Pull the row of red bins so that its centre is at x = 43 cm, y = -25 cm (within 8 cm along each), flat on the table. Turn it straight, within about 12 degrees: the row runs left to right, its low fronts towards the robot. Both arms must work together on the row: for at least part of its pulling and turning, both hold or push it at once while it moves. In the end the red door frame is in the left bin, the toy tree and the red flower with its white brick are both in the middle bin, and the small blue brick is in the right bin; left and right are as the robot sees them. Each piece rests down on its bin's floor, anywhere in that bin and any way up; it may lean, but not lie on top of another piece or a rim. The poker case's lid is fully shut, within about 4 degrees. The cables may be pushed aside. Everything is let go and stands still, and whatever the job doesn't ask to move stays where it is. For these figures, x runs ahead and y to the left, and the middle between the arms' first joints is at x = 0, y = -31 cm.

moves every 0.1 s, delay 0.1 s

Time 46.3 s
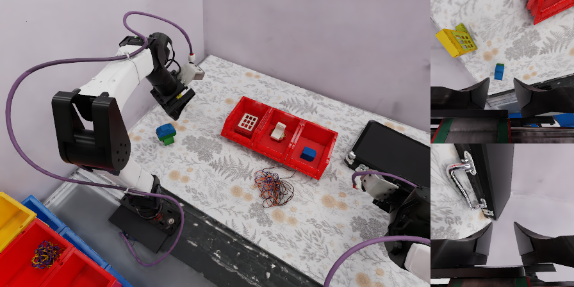C555 R636654313561538570525408528051 L462645381527593525558505419061

L477518485494516499500
L483519486494513498500
L490519488494510497500
L495520489494507497500
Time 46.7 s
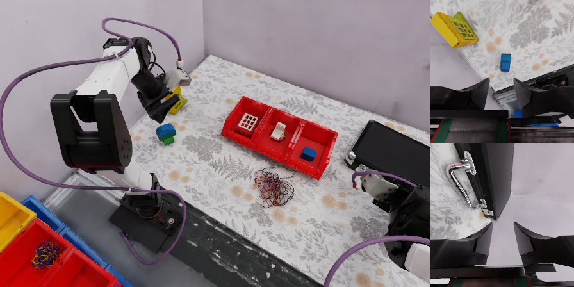C555 R636654313561538570525408528051 L452646380527594522549507413061

L501521490493505496500
L504520491493503496500
L505518493494502496500
L504516494494502496500
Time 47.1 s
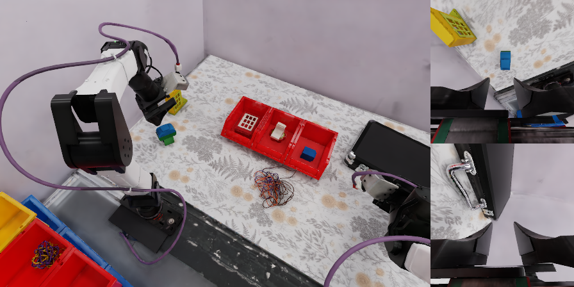C555 R636654313561538570525408528051 L451648379528594520545506411061

L504515494494502496500
L504514494494501496500
L504514494494501496500
L504514494494501496500
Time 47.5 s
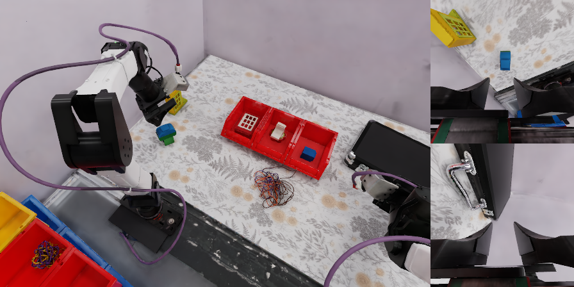C555 R636654313561538570525408528051 L451649379528594520545506411061

L504513494495501497500
L503508496497501498500
L502503498
hold
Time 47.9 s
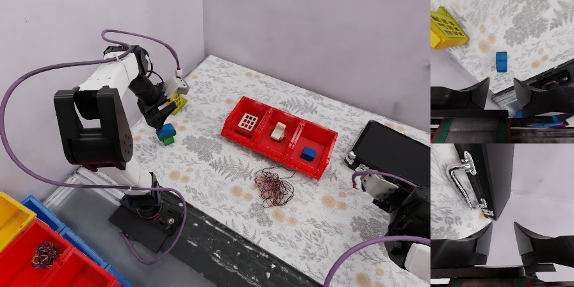C555 R636654313561538570525408528051 L452652378531594515544500410061

hold
hold
hold
L502512501500499500500
L504523502
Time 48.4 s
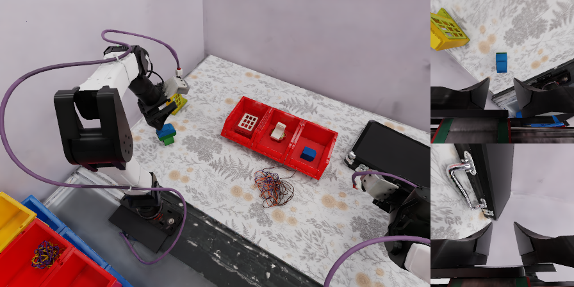C555 R636654313561538570525408528051 L452653378531594515544500410061

L506532504
L508534507501498500500
L507528510502497500500
L507523511502497501500
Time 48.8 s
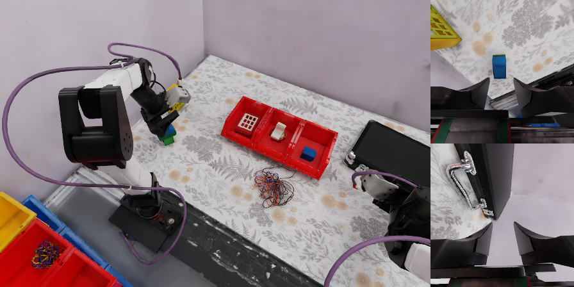C555 R636654313561538570525408528051 L452662377531594513544498410061

L506516511503497501500
L505512509502498501500
L503510506
L502508505
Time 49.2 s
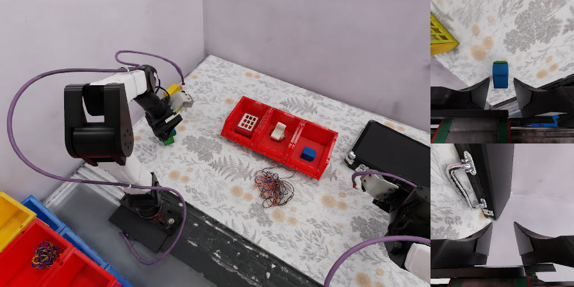C555 R636654313561538570525408528051 L454668378532594515545499411061

L502505503
L502503502
L502501501
L501501500
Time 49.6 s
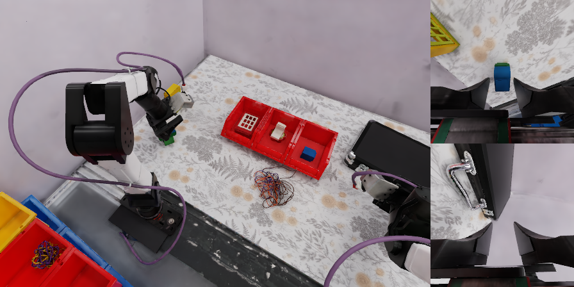C555 R636654313561538570525408528051 L454669379532593516546500411061

L501502500
hold
hold
hold
hold
